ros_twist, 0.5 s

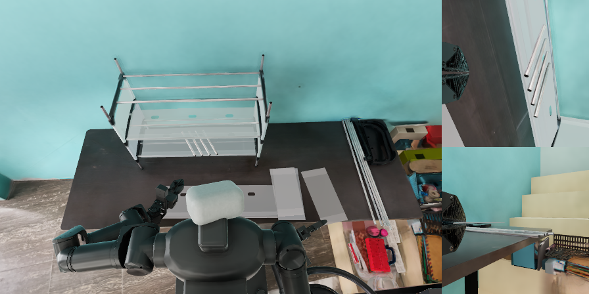R 171 -522 62, 41 -91 -7, -3 6 -100, 2. L 389 180 112, 82 -39 -41, -43 -90 0, 0. Camera -129 -34 1360, 50 0 -87, -3 -100 -2

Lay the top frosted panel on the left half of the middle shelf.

right_twist: {linear: {x: 0.068, y: 0.219, z: 0.104}, angular: {x: 0.13, y: 0.08, z: 1.17}}
right_gripper: {position: 0.000}
left_twist: {linear: {x: 0.000, y: 0.001, z: 0.000}, angular: {x: 0.00, y: 0.00, z: 0.00}}
left_gripper: {position: 0.000}
